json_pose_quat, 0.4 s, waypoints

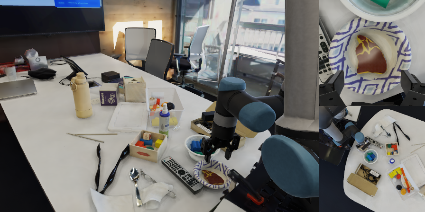R 321 -17 113, 0 0 -100, -45 -89 0, 72. Camera 34 550 618, 65 -61 -45, -67 -74 3
{"arm": {"position": [0.321, -0.017, 0.113], "rotation": [0.001, -0.972, 0.233, -0.001], "gripper": 0.072}}

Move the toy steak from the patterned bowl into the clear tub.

{"arm": {"position": [0.315, -0.015, 0.021], "rotation": [-0.002, -0.974, 0.228, 0.002]}}
